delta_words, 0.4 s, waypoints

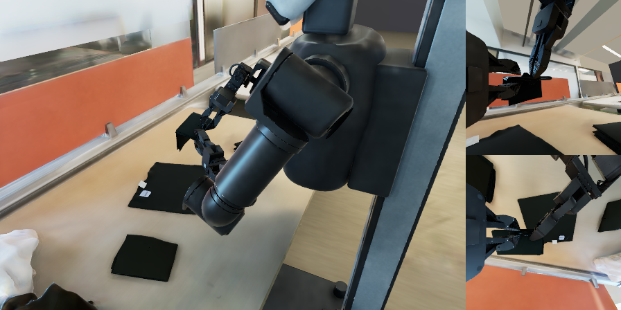R -107 505 1064, -54 83 13, -80 -56 21, 10. L -135 517 1027, -47 -23 85, -19 97 15, 19. Camera 730, 0 51 86, 100 0 0

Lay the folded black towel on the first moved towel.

R right 3 up 17 away 2 tipaway 0 open 25 L left 1 up 1 tipaway 0 close 19
